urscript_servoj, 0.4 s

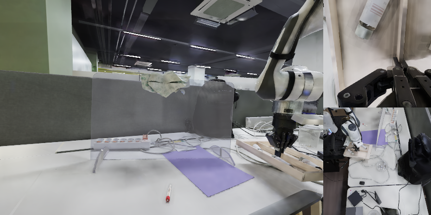R joints -43 16 -2 -141 3 157 -34, 336 -336 103, -1 1 -100, 25 97 1, 5. Camera 53 327 330, 91 -40 -12, -39 -92 5
servoj([-0.7453, 0.2822, -0.0327, -2.4677, 0.0578, 2.7366, -0.5872])
rq_move(241)

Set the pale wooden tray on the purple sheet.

servoj([-0.6369, 0.1964, -0.0117, -2.6009, 0.0348, 2.7949, -0.4383])
rq_move(255)
